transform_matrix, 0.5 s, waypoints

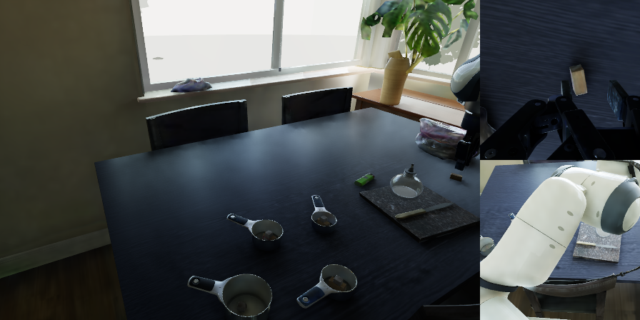R 579 -470 60, 0 -2 -100, -16 99 -2, 40. Camera 186 513 483, 79 -42 -45, -47 -88 0
matrix: -0.988 -0.158 -0.001 0.579 -0.158 0.987 -0.017 -0.470 0.004 -0.016 -1.000 0.060; gripper: 0.040

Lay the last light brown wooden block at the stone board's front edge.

matrix: -0.987 -0.161 -0.001 0.586 -0.161 0.987 0.007 -0.473 0.000 0.007 -1.000 0.030
